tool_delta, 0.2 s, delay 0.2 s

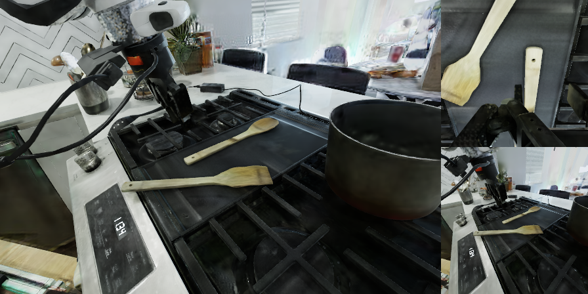R -98 190 411, 21 97 14, -59 0 81, 50. Camera 321, -4 53 84, 100 8 0

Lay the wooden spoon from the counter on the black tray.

R499500502500500500501
